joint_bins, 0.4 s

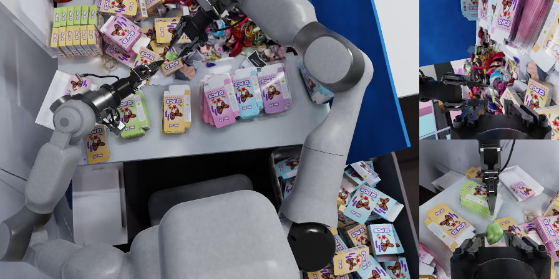R joints -132 -67 75 57 77 26 -74, 555 -19 156, -24 67 -71, 87 48 16, 33. L joints 31 -43 -1 -113 34 -24 41, 526 26 165, 50 -76 -41, -7 44 -90, 25. Camera 109 -29 1145, 17 -4 -98, -21 -98 0

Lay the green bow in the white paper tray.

128 128 128 128 128 128 128 81 122 116 136 136 136 129 129 69
